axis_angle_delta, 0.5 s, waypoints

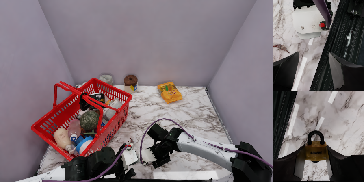R 165 -82 60, -14 32 -93, 88 48 3, 44. L 105 47 154, 29 -82 -49, -94 -33 0, 68. Camera -79 30 826, 70 1 -72, 2 -100 1

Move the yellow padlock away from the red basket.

right position: -1.7 -0.4 -2.3; rotation: -0.30 0.55 0.78 4.9; gripper: 2.8
left position: 0.0 0.0 0.0; rotation: -0.39 0.85 0.36 0.1; gripper: 6.7
